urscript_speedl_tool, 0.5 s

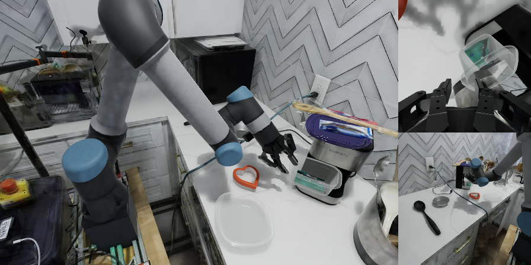R 291 469 468, 59 69 -42, 79 -38 48, 36. Camera 603, -1 58 81, 100 1 0

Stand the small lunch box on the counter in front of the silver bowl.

speedl(in_tool([-0.001, 0.001, 0.069, 0.01, -0.01, 0.01]), a=5)
rq_move(146)
